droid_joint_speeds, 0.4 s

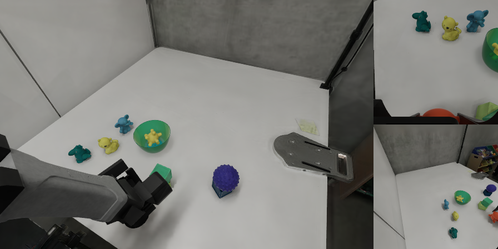R joints -20 122 57 -18 -54 -87, 358 -9 88, 34 74 -59, 93 -37 7, 57. Camera 224 -302 668, 61 33 -72, 45 -89 -3

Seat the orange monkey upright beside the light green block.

[-0.04, 0.15, 0.04, 0.03, -0.11, -0.14, 0.37]
